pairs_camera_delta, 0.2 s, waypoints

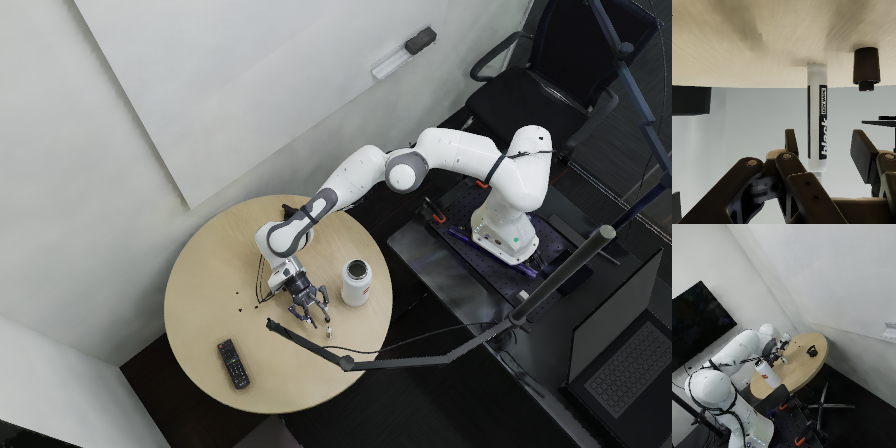R -46 305 1546, 54 84 -4, 82 -51 26, 44. Camera 1582, 0 -46 -89

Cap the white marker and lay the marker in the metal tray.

position x=+1 y=-18 z=+20 rotation rx=+10.4 ry=-7.3 rz=+2.7
